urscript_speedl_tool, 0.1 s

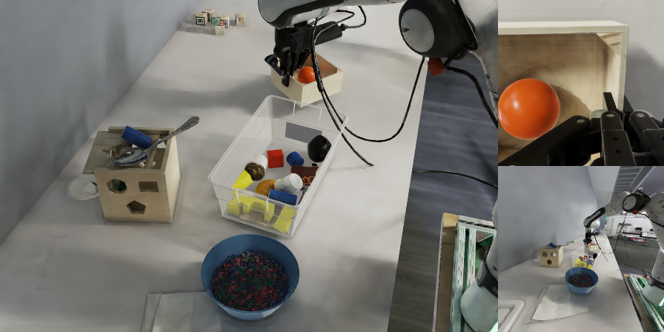R 98 814 1228, -1 100 1, -84 -1 -55, 5. Camera 893, 0 67 74, 100 0 0

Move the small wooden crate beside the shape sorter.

speedl(in_tool([0.055, 0.115, -0.220, 0.00, 0.02, -0.32]), a=5)
rq_move(254)
